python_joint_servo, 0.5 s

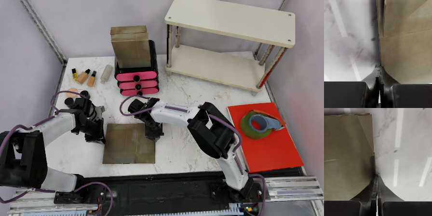R joints 53 124 90 -54 9 53, 234 14 15, 15 -3 -99, 0 -100 4, 0. L joints -3 86 41 -36 15 -5, 218 246 20, 13 -28 -95, -1 -96 28, 0. Camera -101 -35 858, 51 2 -86, 0 -100 -2
right.servo_j([0.923, 2.159, 1.570, -0.934, 0.153, 0.921])
right.gripper.move(0.000)
left.servo_j([-0.057, 1.505, 0.720, -0.631, 0.267, -0.086])
left.gripper.move(0.000)

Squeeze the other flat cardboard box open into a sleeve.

right.servo_j([0.937, 2.184, 1.570, -0.836, 0.102, 0.932])
left.servo_j([-0.149, 1.494, 0.759, -0.646, 0.324, -0.186])
